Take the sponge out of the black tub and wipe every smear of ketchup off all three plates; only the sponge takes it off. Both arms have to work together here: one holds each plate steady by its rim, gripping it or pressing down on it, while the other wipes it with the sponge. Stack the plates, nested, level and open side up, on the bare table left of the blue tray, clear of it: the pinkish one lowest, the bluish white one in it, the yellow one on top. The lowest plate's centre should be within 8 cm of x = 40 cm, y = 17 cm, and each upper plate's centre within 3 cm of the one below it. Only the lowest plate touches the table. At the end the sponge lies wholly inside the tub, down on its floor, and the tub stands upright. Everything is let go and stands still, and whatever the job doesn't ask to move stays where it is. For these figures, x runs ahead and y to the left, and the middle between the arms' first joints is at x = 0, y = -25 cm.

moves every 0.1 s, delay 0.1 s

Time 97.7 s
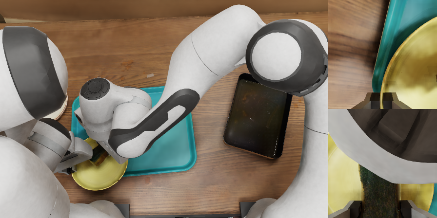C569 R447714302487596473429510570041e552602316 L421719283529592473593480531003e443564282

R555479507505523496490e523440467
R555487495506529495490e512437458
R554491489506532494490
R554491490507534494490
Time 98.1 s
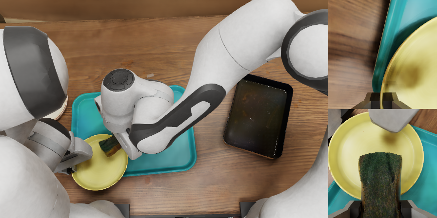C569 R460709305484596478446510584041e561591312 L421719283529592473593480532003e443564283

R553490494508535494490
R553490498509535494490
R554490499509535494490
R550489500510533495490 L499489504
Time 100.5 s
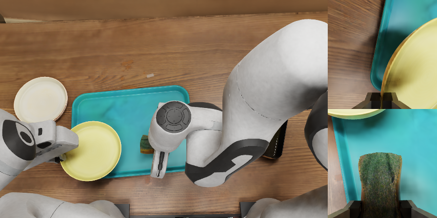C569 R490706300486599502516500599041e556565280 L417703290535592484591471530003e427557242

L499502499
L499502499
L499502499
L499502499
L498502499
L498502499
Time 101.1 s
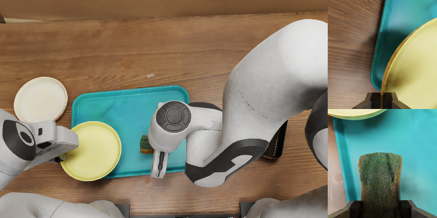C569 R490706300486599502516500599041e556565280 L417703290535592484591471530003e427557242

L498502499
R499502499 L498502499
R499502499 L498501499
R499502499 L498501499
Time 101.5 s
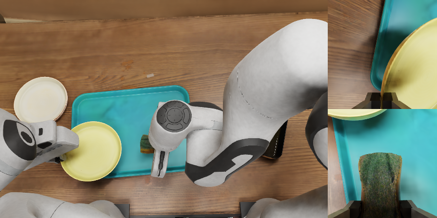C569 R490706301486599502516500599041e556565280 L417704290535592484591471530003e427557243

R499501499
hold
hold
L499499502
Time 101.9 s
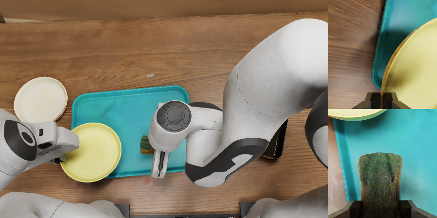C569 R490706300486599502515500599041e557565280 L417704289534592483591472530003e427557244

L499499502
L499499502
R504500504 L497499504
R509500507 L495499505
R523499515 L487499513501501499498
R535499522 L479500519
R553499530 L463500531501504498498
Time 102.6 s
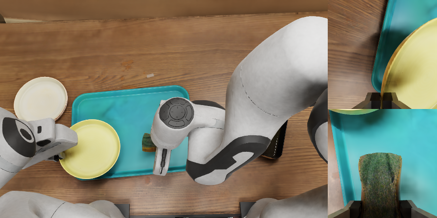C569 R493706303486599502515501599041e559565281 L416703292535592485590471531003e428557246

R566498535 L450501540499506499498
R575497537501502500490 L438501549498508500498
R579496537 L429502555496509501498
R581496533502505499490 L428504557495509500498
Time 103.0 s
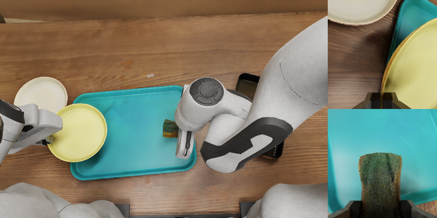C569 R510706314485599500516502599041e570564282 L404702305538592491590466528003e434559265

R581496530502506499490 L429506557496508498498
R582496523501510498490 L430506555498507496498
R583497518501512498490 L430505555499505494498
R585498512501516498490 L436505551500504494498
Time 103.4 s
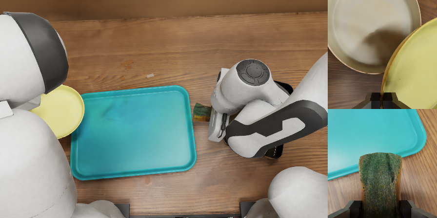C569 R534704326484599503523501597041e584563278 L384702324535593486592469522003e440570291

R586499507500519498490 L441507547501503494498
R584501502500521498490 L456517535501503494498
R581503500499522498490 L468526524501502495498
R562517497499517498490 L480529512500502495498
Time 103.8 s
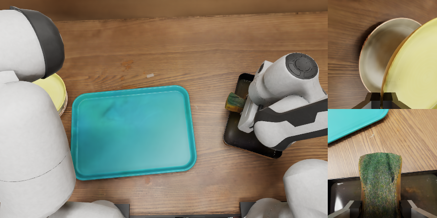C569 R560704331484599507542500591041e594563271 L368705338537592485592466519003e434582303

R544529496499513498490 L488528505500501496498
R523536497499507499490e501518545 L493522501500500496498
R509539500500503499490e495523556 L494515499501500496498
R502537503e493524557 L494509499502500497498e485505499
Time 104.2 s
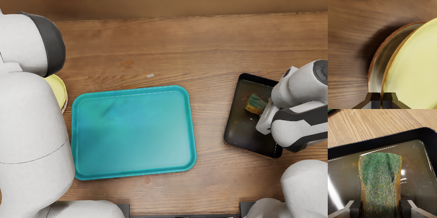C569 R574709329486599508553500585041e597565272 L366714341538591483592466518003e430590309

R500535504e490524554 L493505499503499497498
R499530505e489522547 L493503499503499498498
R499523506 L492502498503499498498
R499516507 L493501499
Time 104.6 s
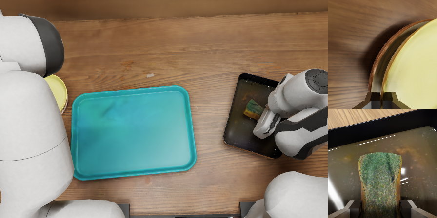C569 R574718328487599507553501585041e594570285 L366717341539591483592465518003e429592310

R500510507 L493500499
R501506506 L493499499
R500504506 L493499499
R499502506 L494499499
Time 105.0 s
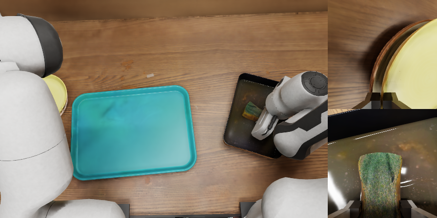C569 R575722328486599506553502585041e593573291 L366717341539591484592464518003e428592310

R499500507 L496499499
R498499507 L498498500
R499499507 L501498501
R499499506 L502498501
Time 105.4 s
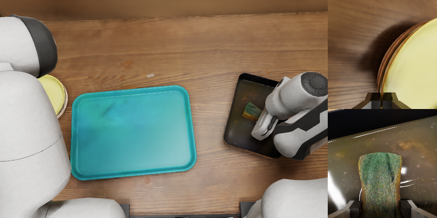C569 R575723329487599506553502585041e592574292 L364717340540591485591463518003e426592310

R499499506 L503498501
R499499505 L503498500
R499499504 L502498499
R499500502 L502498499
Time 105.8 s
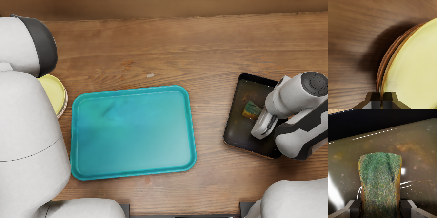C569 R575722330487599508554501584041e592574292 L364717340540591486591463518003e426592310

L502498499
L502498499
L502498499
L502498499
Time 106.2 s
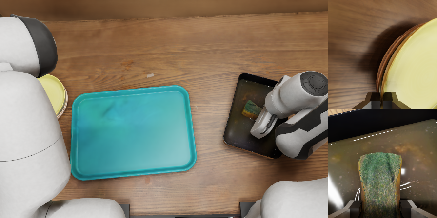C569 R574722330486599508554500584040e591574293 L364717341540591486591463518003e426592310

L502498499
R500499500500500500529 L501498499499500500527
R500499500500500500529 L501498499499500500527
R500499500500500500528 L500498498499500500522
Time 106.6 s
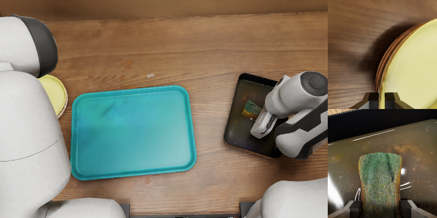C569 R574722330486599508554500584050e591574293 L364717341540591485591463518017e426592310

R500499500500500500509 L500498498
L500498498
hold
hold
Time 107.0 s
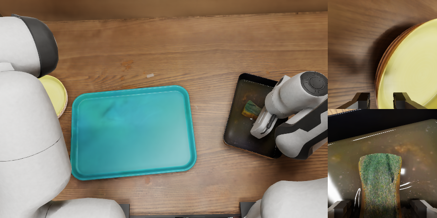C569 R574722330486599508554500584069e591574293 L364717341540590485591463518027e426592310

hold
R500494500 L498493500
R500490501 L495487501
R501477502 L487470504
R504465502 L480455506
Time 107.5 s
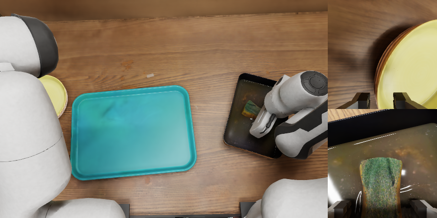C569 R573722331485598509554501584069e594573291 L364715341540590486591462518027e427591309

R507451502500500497500 L475446509
R510442499500499496500e503462417 L473443511
R510444492499498495500e494464418 L477454509
R508448485497498495500e491469421 L482467507e491491490
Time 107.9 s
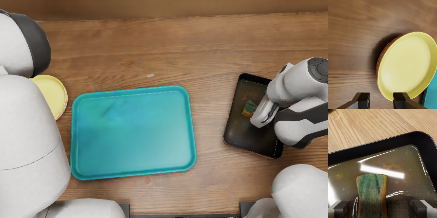C569 R572711337483598512556500583069e601569278 L358700343541590486591462517027e426586305

R507457482496497495500e491475431 L488484505
R508465481496497496500e493481440 L492495503
R508477481496498496500e493486455 L494501502
R507488481496498497500e492491470 L494503502
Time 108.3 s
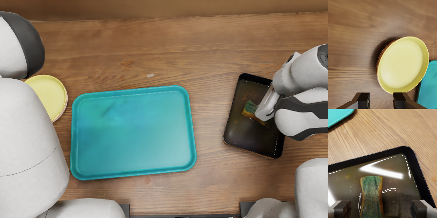C569 R573699337485598513556498583069e602564263 L356693344540591487591462517027e426583303

R504499481495498498500 L494503502
R499507481495497500500 L494503502
R496509482494497500500 L494503502
R495509483495497501500 L495502502
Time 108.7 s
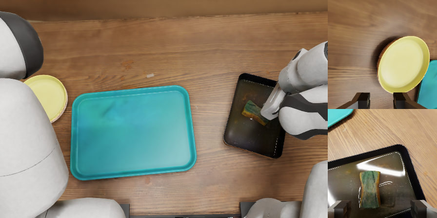C569 R576695337488598513556496583069e601562256 L356694344540590485591463518027e425583303

R495509484495497501500 L496502501
R497508487496498500500 L498502501
R499505491497499500500 L499503501
R500503496 L500503500
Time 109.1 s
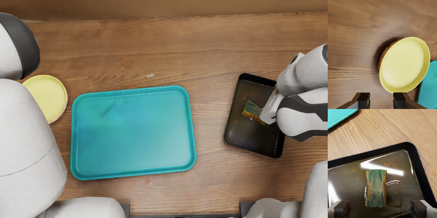C569 R574697333486599509555500584069e601562256 L354693344540590485591463518027e424584303

L500503500
R502500501 L500502500
R502500501
R502500501
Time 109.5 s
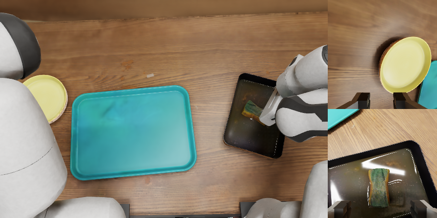C569 R574697332486599508554501584069e601562256 L354694344540590485591463518027e424584303

R502500501
R501500501
hold
hold
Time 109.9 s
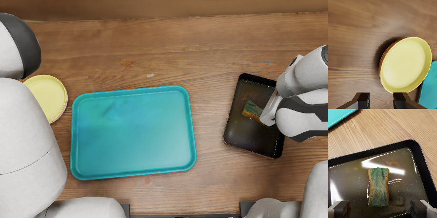C569 R574697332487599508554501584069e601562256 L354694344540590484591463518027e424584303

R500499502
R500499502
R500499502
R500499502
R500499502
R500499502
hold
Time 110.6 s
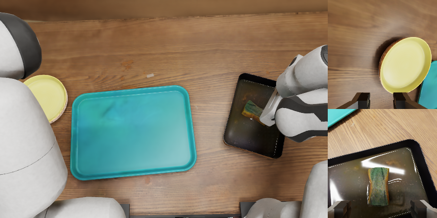C569 R574697332487599508554500584069e600562257 L354694344540590484591463518027e424584303

hold
hold
hold
hold
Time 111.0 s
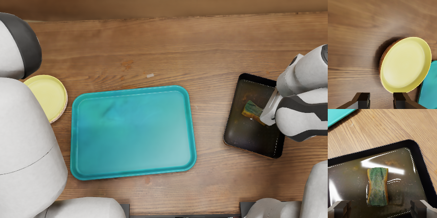C569 R575697333487599508554500584069e600562257 L354694344540590484591463518027e424584303

hold
hold
hold
hold
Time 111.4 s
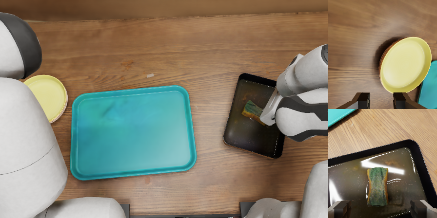C569 R575697333487599508554500584069e600562257 L354694344540590484591463518027e424584303

done
